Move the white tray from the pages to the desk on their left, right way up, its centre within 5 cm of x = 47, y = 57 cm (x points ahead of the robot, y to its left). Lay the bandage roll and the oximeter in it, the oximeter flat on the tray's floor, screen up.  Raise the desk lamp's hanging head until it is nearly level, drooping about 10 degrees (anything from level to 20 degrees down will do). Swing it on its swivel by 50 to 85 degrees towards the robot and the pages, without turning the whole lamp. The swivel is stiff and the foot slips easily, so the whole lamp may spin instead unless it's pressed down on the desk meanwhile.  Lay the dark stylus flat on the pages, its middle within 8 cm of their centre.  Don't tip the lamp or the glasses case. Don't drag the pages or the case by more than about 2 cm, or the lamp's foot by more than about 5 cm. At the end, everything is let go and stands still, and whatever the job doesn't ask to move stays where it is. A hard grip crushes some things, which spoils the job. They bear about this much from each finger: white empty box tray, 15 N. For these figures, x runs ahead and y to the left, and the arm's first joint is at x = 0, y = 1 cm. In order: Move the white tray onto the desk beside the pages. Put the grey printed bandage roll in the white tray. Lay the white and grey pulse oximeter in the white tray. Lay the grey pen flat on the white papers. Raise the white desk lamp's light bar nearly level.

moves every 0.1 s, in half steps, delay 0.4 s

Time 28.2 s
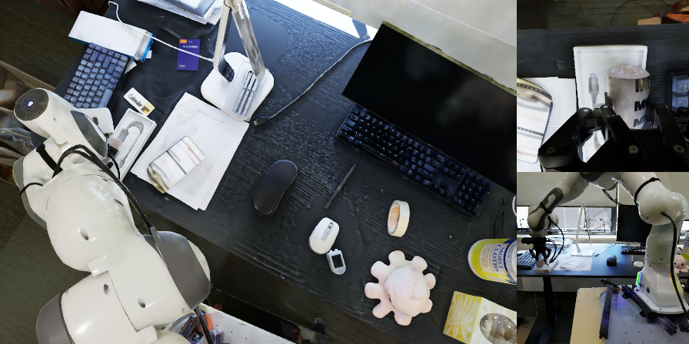C578 R394752322500600500412500548041e457628239

R498504501
R498504501
hold
hold
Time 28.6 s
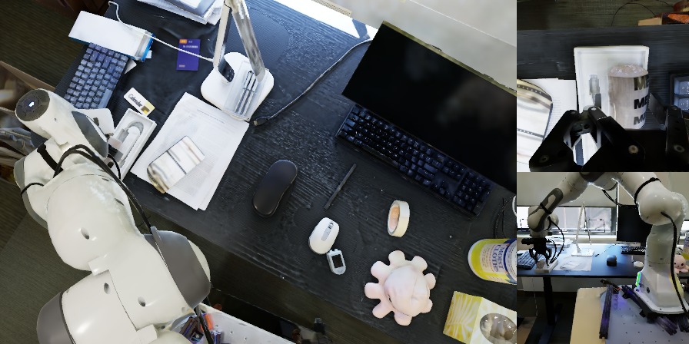C578 R394753322501600500412501548063e457629239

hold
hold
hold
R499470503
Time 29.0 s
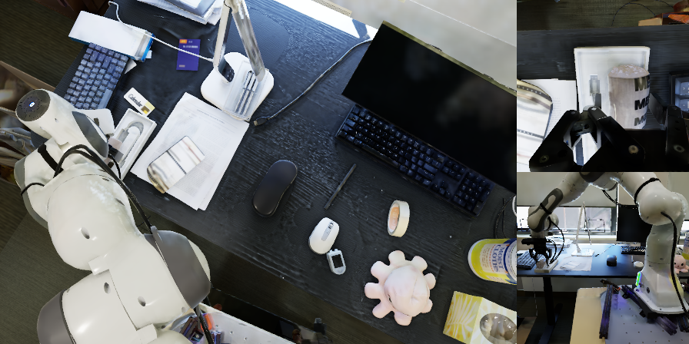C578 R394753322501600500412501548063e457629239

R500440500
R536414482500496500500
R573396458497494499500
R623414425495486498500
R660438400495478498500
R678462383495474498500
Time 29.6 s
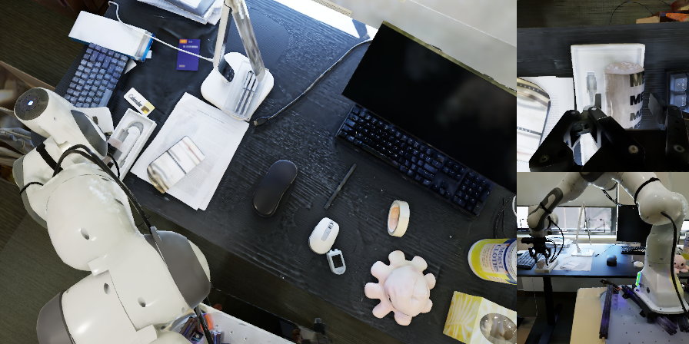C578 R393751323500600501412499548063e458627239

R683478374496472500500
R680482369496474500500
R675482369496474502500
R674480370498474501500
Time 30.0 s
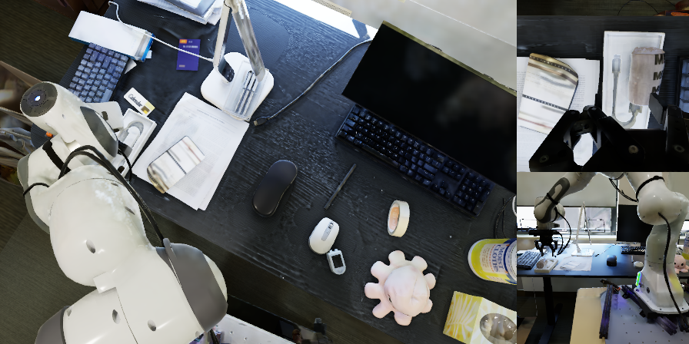C578 R407741320500600502410500544063e465615234

R671478374499474503500
R670478376499476503500
R668480377501476502500
R668480380500476500493
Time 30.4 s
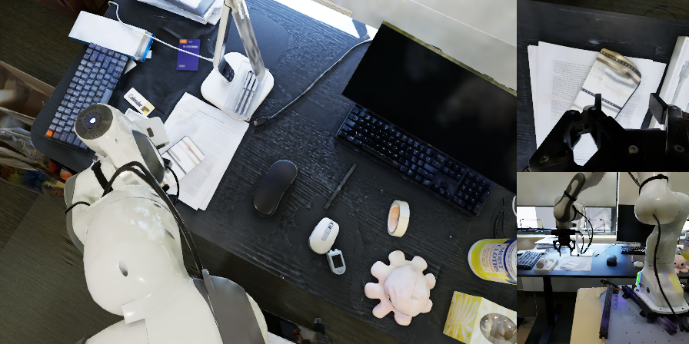C578 R429741310501600500406501534063e475604227

R666482381500474500494
R663482384501474502500
R662482387503476501500
R663484389503476501500
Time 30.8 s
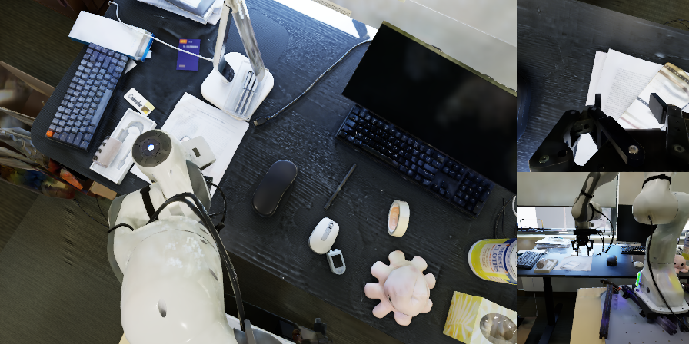C578 R454740297500600500403500523063e484595217

R663484389502476499500
R664484391502476499500
R663486393504476498500
R660486395504476498500
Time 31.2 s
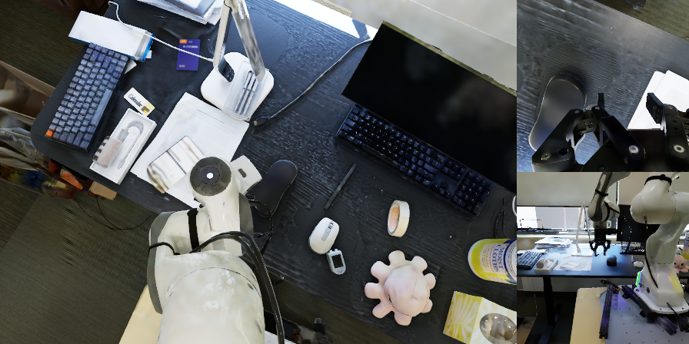C578 R482740282499600499400500510057e491588206

R657488394504476500500
R653490396503476501500
R653490399503476501500
R643490406503478501500
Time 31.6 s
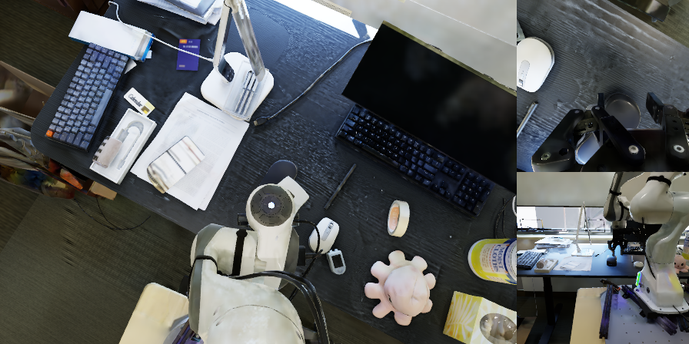C578 R507739270500600499400500499057e494585198

R630492412503478501500
R598492429503482501500
R574494446503486501500
R538494469503490501500
